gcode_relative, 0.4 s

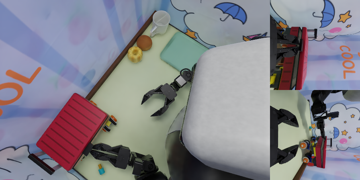R 189 2 99, 28 95 -17, 96 -28 0, 69. L 289 280 180, 93 35 11, 35 -94 0, 4. Camera 200 85 871, 12 -17 -98, -82 -58 0

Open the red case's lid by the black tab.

T1 G91 G1 X0.0 Y0.0 Z0.0 A0.0 B0.0 C0.0 S70.5
T2 G91 G1 X24.1 Y1.4 Z74.1 A-0.1 B0.1 C0.1 S3.9
